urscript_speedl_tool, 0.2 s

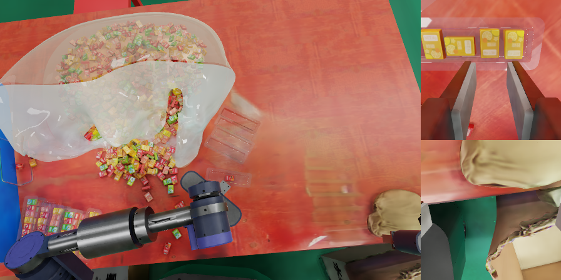R 426 746 -29, 0 100 2, 100 0 -4, 90. L -43 804 64, 0 100 0, 76 0 -65, 22. Camera 853, -6 95 30, 100 7 0

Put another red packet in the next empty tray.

speedl(in_tool([0.000, 0.000, 0.000, 0.00, 0.00, 0.00]), a=5) # right
rq_move(1) # right
speedl(in_tool([-0.191, -0.215, -0.009, -0.01, 0.03, 0.48]), a=5) # left
rq_move(192) # left
